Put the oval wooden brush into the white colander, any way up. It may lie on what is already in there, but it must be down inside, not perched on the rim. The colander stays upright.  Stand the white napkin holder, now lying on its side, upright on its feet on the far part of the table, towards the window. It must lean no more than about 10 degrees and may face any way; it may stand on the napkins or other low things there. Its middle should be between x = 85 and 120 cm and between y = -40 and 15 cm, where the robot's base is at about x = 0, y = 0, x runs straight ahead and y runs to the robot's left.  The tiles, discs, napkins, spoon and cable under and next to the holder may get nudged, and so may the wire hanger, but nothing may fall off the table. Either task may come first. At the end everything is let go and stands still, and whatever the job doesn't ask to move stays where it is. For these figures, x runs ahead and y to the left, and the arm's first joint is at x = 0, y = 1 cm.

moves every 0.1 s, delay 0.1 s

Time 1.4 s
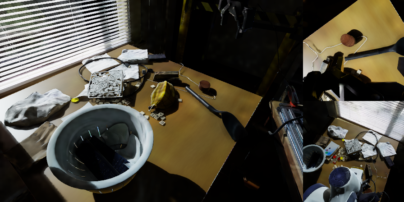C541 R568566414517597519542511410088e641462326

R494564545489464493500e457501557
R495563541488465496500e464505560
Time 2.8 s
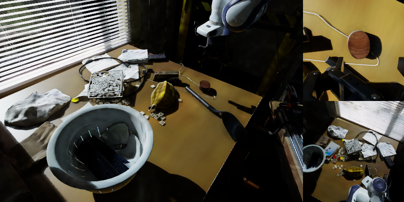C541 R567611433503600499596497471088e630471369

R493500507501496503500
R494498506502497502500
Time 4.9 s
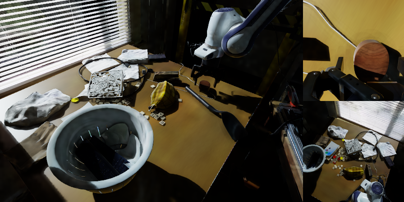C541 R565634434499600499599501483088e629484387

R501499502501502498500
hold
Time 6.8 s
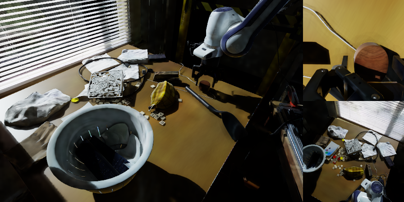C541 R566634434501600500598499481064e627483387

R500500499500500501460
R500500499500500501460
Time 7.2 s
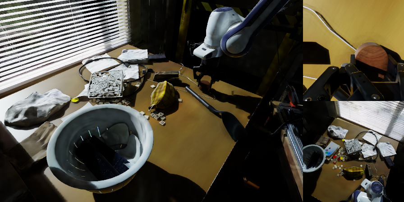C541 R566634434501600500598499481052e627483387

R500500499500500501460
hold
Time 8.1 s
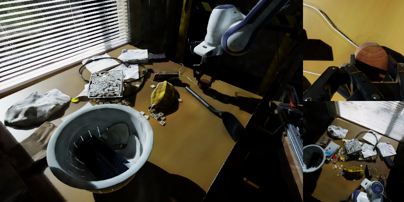C541 R564628434498600500598502479052e629480383

R477437468500514497490
R469445456500518497490
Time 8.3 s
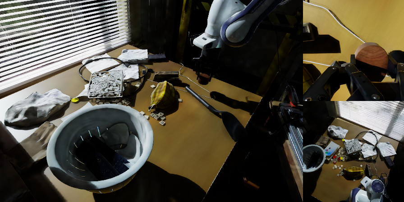C541 R560618431498600500596502474052e629475376

R463456448499522497490
R459463445499525497490
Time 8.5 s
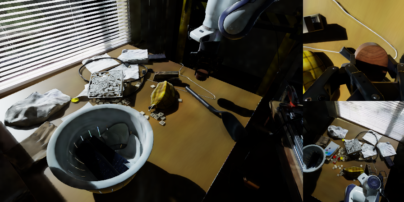C541 R554611424498600501594502465052e628472369

R457465446499527498490
R455466447499527498490
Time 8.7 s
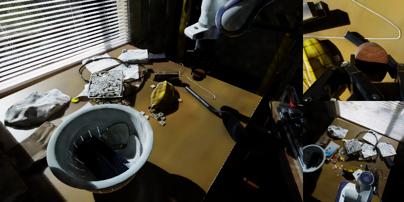C541 R548607416499600501588501453052e626469363

R454465448499528498490
R453464449499528498490
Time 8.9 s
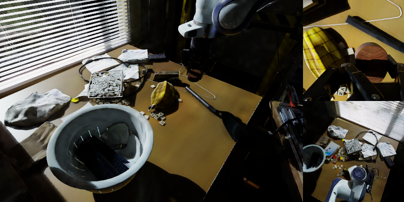C541 R542603408499600501582501442052e624468358

R450463449499528499490
R447463449498527500490
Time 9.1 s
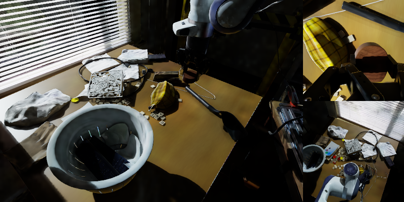C541 R536599400500600502573501432052e623467354

R445465449498526500490
R444467448498525500490
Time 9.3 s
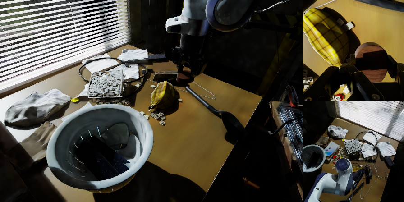C541 R529595392500600502564502423052e622466351

R443470447497523499490
R442473446497522499490
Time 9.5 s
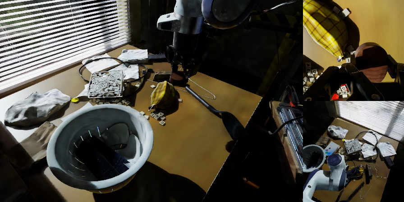C541 R522590384499600502554502416052e621466350

R441478446497520499490
R439482447497519499490
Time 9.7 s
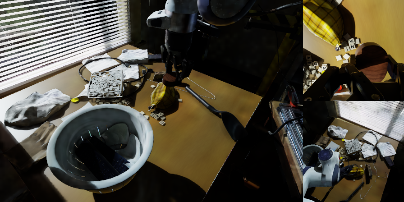C541 R515587376499600503545503411052e619467350

R438487447496517499490
R437490447496516499490
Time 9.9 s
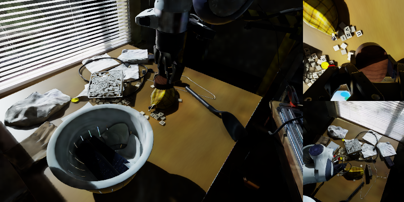C541 R507584367499600503538503408052e616468351

R437494447496514498490
R437498448496513498490
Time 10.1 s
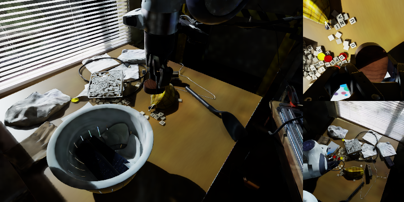C541 R500583358498600502532503405052e611471353

R437502449497511498490
R437505449497510497490
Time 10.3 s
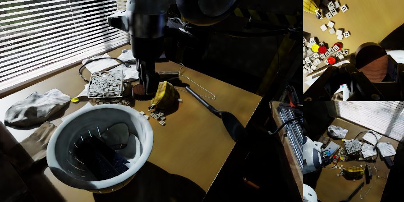C541 R492582350497600502527502404052e605474355

R437509450498508497490
R436512450498507497490
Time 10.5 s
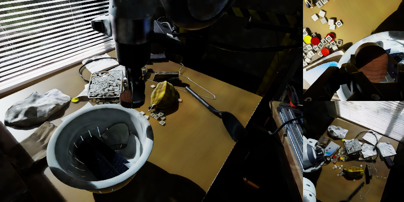C541 R484582341497600501524502403052e599478356

R440515454498505496490
R444518458499504496490
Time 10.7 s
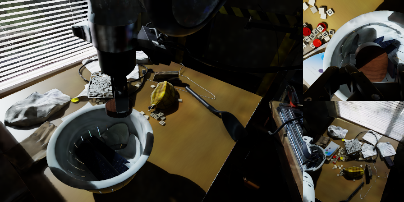C541 R477583333497600501522501403052e592483355

R459516474499504496490
R473513489499503496490
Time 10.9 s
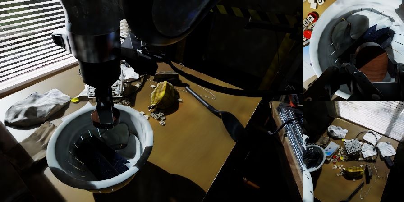C541 R470585325498600499522500402052e585489353

R485509501500503496490
R491506507501503497490
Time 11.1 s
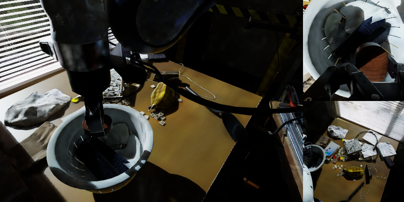C541 R468586324498600499521499402052e583491353

R494504507501502497490
R496504505501502497490
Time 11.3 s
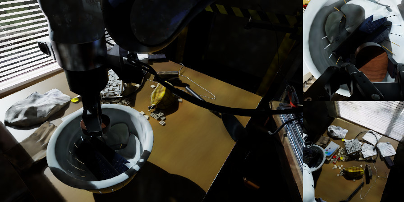C541 R468586326499600499521499402052e582492353

R496504503
R495503501
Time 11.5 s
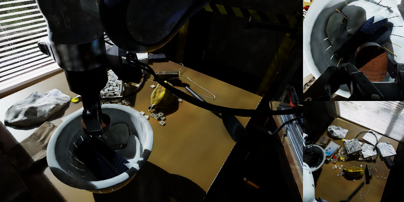C541 R467587326500600499520499402052e581493353

R496501500
R498500500
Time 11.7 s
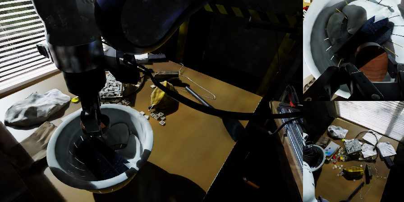C541 R467587326501600499519499402052e580494353

hold
R501498501
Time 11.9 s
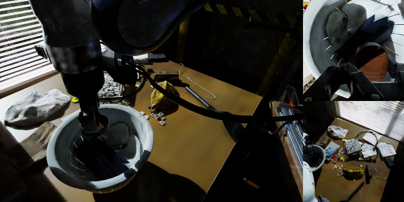C541 R466587326501600499519499402052e580494352

R501499501
R502499501
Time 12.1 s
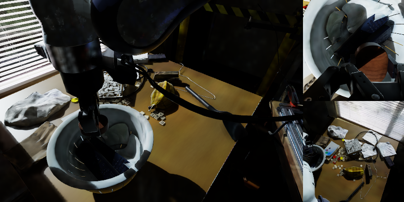C541 R466587326501600499519499402052e580494352

R502499501
R502499501
R502499501
R502499501
R502499501
R502508500498500507490
R503517500495500513490
R504528499492500521490
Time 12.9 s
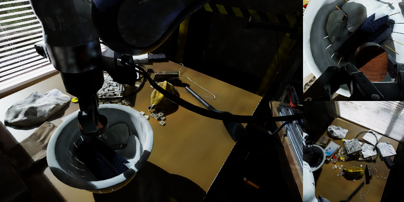C541 R464588326496600498519499402052e581493354

R510535498489500525490
R514541497489500526490
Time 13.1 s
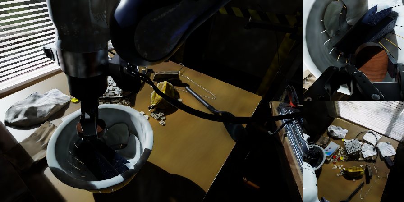C541 R463595326481598491519495402052e584491358

R517545496489500526490
R516543494492500519490
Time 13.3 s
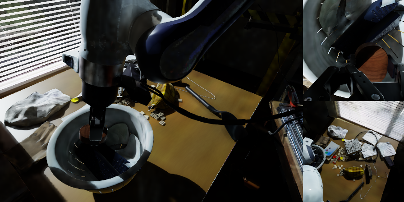C541 R464601327472595487520493402052e586491360

R514541493495500512490
R508527492497500507490
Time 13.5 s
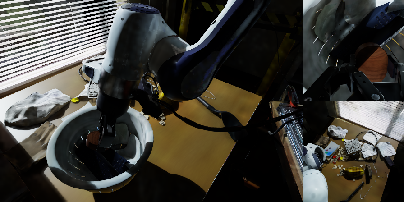C541 R467608327466593485521492403052e586492362

R501515491498500505490
R497505491498500504490
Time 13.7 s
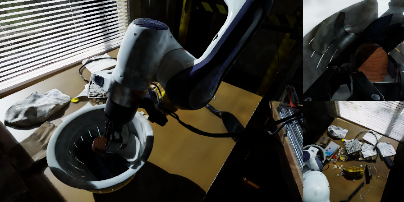C541 R468612327464592484521491403052e585493363

R496500492498500503490
R496498493498500503518
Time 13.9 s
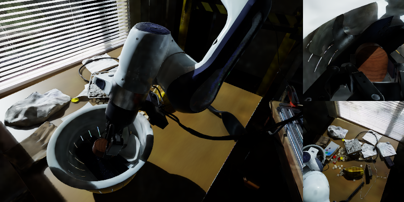C541 R468612327464592484521491403052e585493362

R496498494498500503518
R496498494498500503518
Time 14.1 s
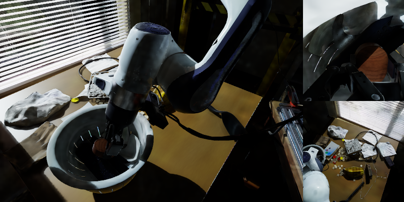C541 R468612327464592484521491403064e585493362

R496498494498500503511
R498500495
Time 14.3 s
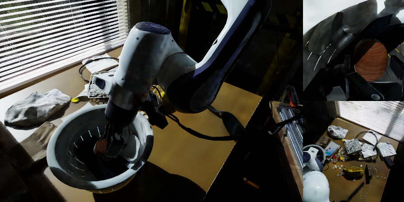C541 R467612326463591483521491403070e585493362

R499501496
R501502497
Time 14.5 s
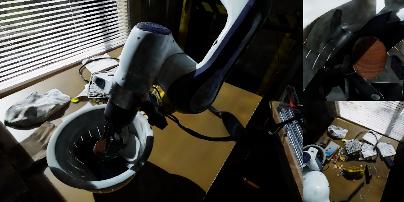C541 R467612325462591482521490403070e585493362

R501501499
hold
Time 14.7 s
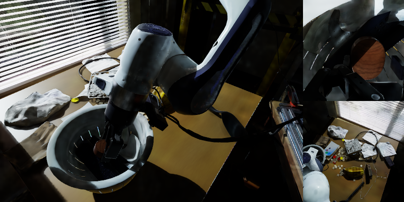C541 R467612325462591482521490403070e585493363

hold
hold
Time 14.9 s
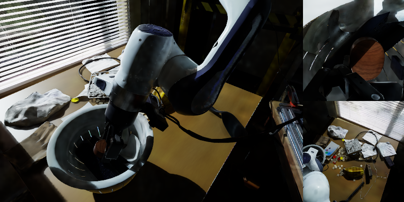C541 R467612325462591482521490403070e585493363

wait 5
R500485500
R500470500
R500452500
R502440501
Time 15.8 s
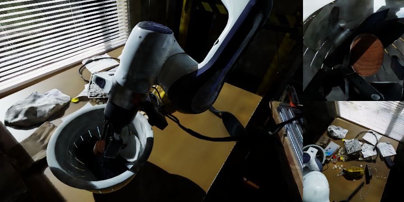C541 R466607325460590482521490403070e586492362

R505431509503499497500
R507426515505498496500
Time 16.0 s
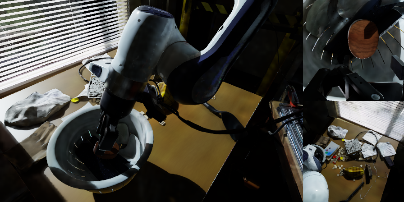C541 R464598325459589482520490403070e590488362

R504437536510496496495
R500449553515495496495
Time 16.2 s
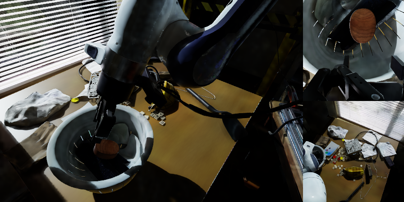C541 R464587328459590485520493402069e594483361

R495469568518494496491
R490485576519493496495
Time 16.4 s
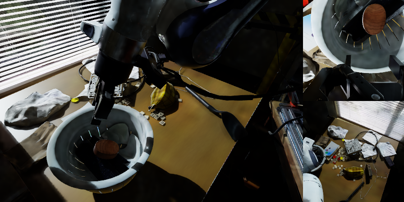C541 R463580340460592495522504402062e597480360

R487496580521492496492
R485503581522492496500
